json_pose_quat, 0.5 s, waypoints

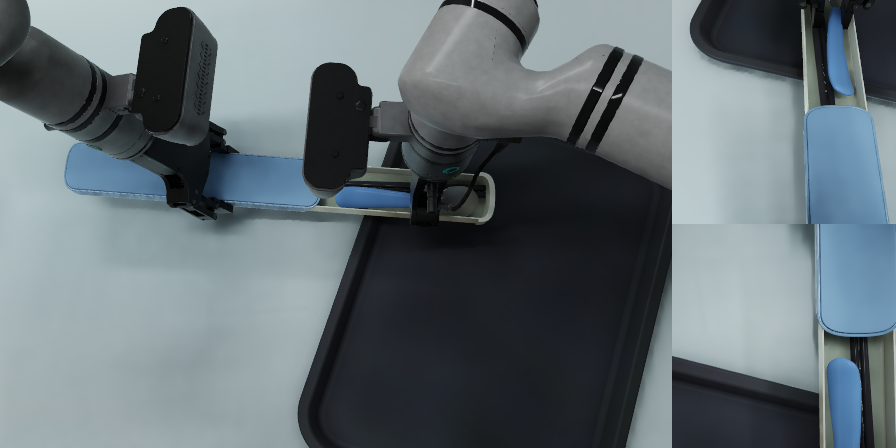R 371 -76 65, 1 0 -100, 99 -16 1, 20. L 408 115 64, -7 -41 -91, -98 17 0, 50. Camera 155 27 826, 25 -3 -97, -10 -99 0
{"right": {"position": [0.371, -0.076, 0.065], "rotation": [0.003, 0.762, 0.647, 0.003], "gripper": 0.020}, "left": {"position": [0.408, 0.115, 0.064], "rotation": [0.165, 0.627, -0.748, 0.138], "gripper": 0.050}}

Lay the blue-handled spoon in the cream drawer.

{"right": {"position": [0.374, -0.082, 0.086], "rotation": [-0.005, 0.763, 0.646, 0.008], "gripper": 0.018}, "left": {"position": [0.409, 0.115, 0.064], "rotation": [0.165, 0.628, -0.748, 0.139], "gripper": 0.008}}
